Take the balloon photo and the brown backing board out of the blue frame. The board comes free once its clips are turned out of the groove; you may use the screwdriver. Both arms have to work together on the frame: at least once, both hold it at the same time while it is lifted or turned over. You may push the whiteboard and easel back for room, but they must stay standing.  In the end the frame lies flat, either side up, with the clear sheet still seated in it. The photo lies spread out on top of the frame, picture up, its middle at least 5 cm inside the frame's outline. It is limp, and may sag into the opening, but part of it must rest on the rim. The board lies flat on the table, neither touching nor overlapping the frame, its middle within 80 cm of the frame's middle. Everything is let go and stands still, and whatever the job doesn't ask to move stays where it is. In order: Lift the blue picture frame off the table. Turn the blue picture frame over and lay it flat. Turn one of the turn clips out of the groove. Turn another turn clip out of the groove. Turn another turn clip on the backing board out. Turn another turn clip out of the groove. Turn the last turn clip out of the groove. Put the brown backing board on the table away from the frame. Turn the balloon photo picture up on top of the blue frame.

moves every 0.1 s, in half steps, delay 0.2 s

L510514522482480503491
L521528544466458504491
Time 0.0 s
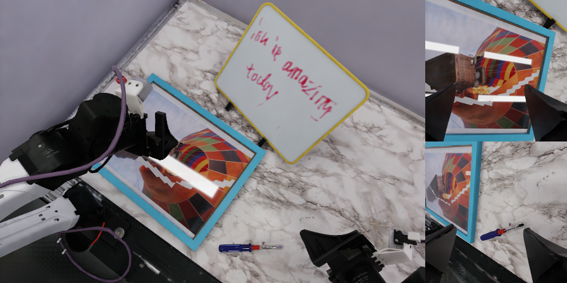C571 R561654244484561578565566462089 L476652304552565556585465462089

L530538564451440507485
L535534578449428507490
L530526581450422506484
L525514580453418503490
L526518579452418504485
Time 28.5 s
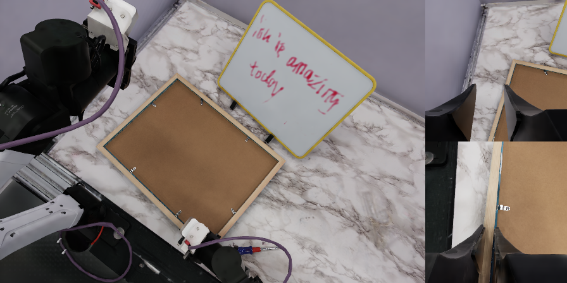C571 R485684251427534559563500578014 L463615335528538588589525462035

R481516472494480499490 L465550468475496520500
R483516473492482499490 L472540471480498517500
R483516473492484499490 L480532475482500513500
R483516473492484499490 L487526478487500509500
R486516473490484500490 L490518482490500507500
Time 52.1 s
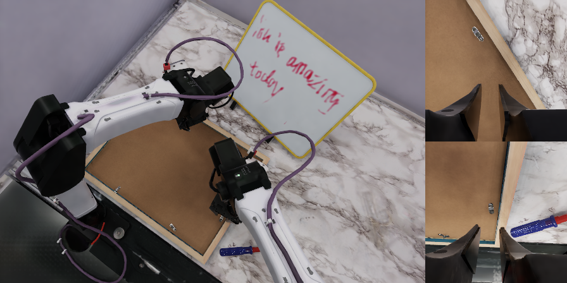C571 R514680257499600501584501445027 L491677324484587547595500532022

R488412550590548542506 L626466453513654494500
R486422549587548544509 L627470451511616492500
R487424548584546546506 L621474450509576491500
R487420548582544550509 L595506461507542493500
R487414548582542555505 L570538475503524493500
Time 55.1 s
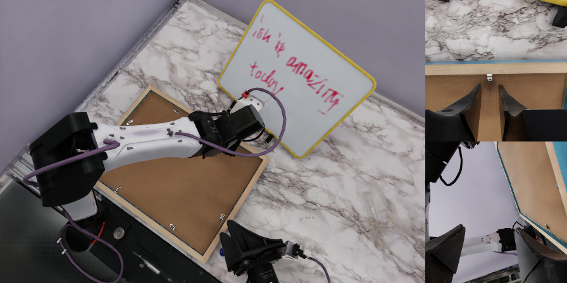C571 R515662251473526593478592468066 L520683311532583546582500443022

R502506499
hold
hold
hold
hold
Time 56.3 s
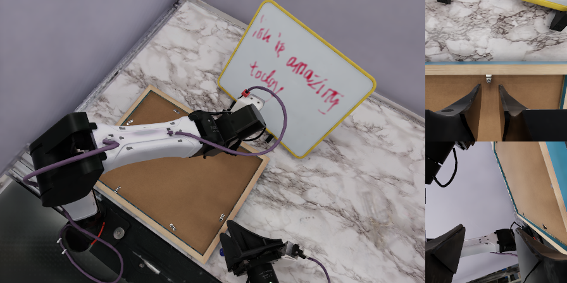C571 R515663251473528592479592466066 L520682311532583547583499445022

L497538510498496504500
L497540510499496506500
L499544508
L500544507
L500542507
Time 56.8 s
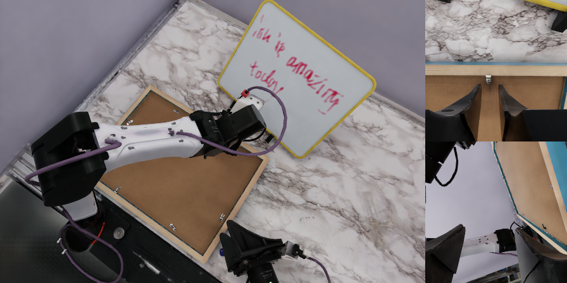C571 R515663251473528592479592466066 L520683311531583546584499446022

L499538508
L497536507
L495534506
L493534505
L492534506
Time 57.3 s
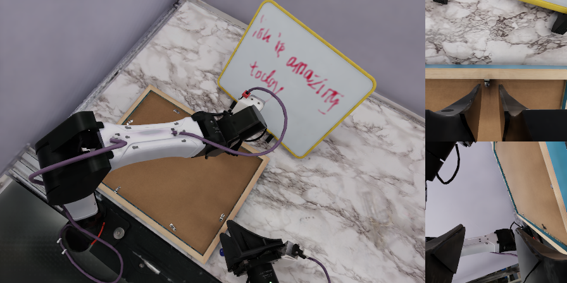C571 R515663251473528592479592466066 L521684311531583547584499446022

L492534506
L492532503
L491524501
L491514501
L494506502
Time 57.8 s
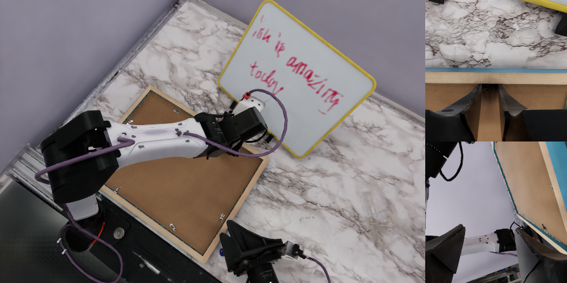C571 R515663251473528592479592466066 L522687312530583547584500446022

L494506502
L493506500
L493506500
L493506500
L493506500
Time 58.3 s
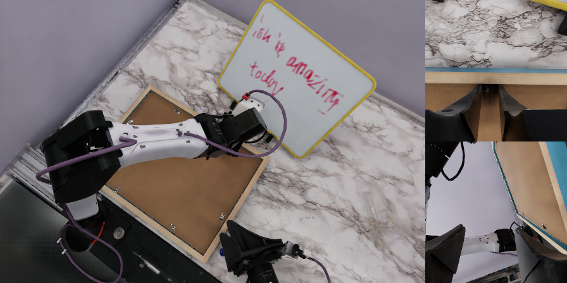C571 R515663251473528592479592466066 L521688312530583547584500446022

L493506500
L493506500498498501478
L493506500498498501478
L492506499498500501486
L494506495497502502494
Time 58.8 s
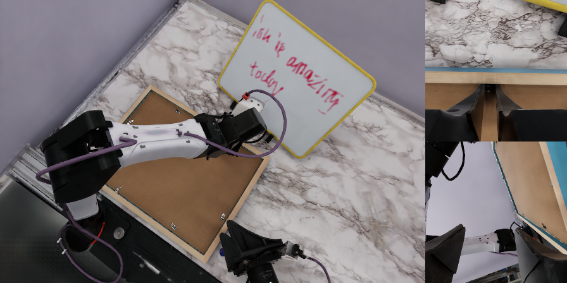C571 R515663251473528592479592466066 L521688312530582548585500447011

L494506495497502502494
L494506495497502502494
L493506490497536502494
L494504485497572502494
L493504476497604502494
L491506470496624505494
L490506465497634507494
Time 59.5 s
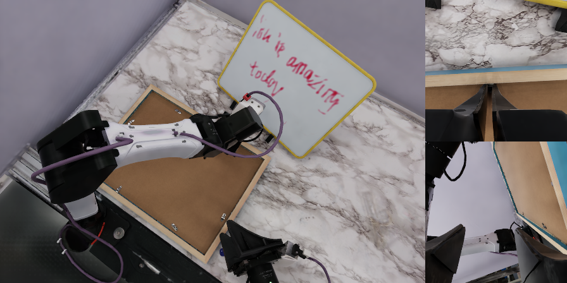C571 R515663251473528592479592466066 L522688312538582544577499436007

L488508462499640508494
L485508461500642507494
L484506460500644507494
L484506460499644508494
L481506459499646508494
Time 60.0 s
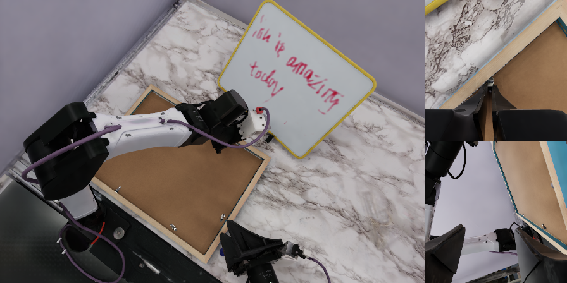C571 R515663251473528592479592466066 L522688310558581510517500401007

L480506465497610507494
L479506470495572503494
L485498479495542503514
L490490490493526505511
L484468477493518505510
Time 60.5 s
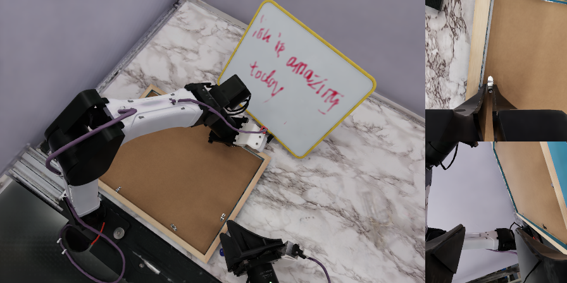C571 R515663251473528592479592466066 L522688308552583477457502410007

L471448459491512504500
L469414456491508501505
L472378456493508500505
L441390454490466514500
L412416451489424530500
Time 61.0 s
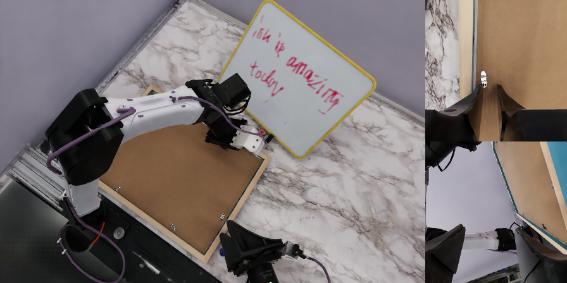C571 R515663251473528592479592466066 L519685306546584473452498413020

L377450447486386546500
L357476439481366557500
L356488444479354561500
L354492448480348563500
L351490448483346563500
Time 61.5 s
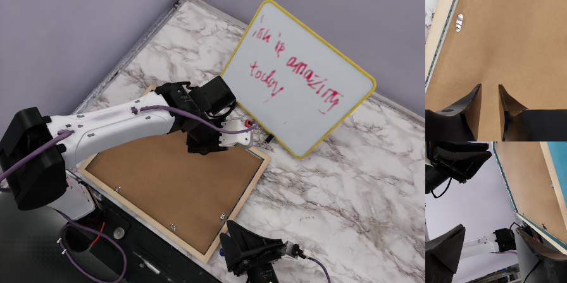C571 R515663251473528592479592466066 L502676300537592491500490400021

L349488444484346565500
L347486441489388547500
L343486443492428530500
L343484443496464515500
L352482445497484507500
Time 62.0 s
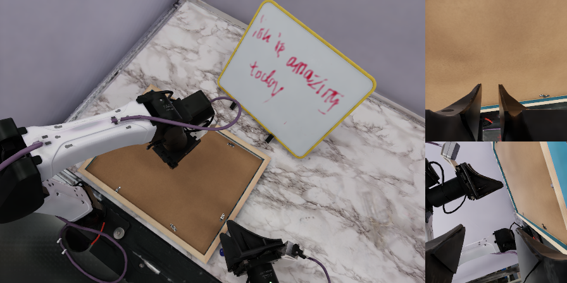C571 R515663251473528592479592466066 L477678292505600501575497434021

L364488449498494504500
L364496449493502505500
L393530455492506506500
L422560462492510506500
L458552471491514504500
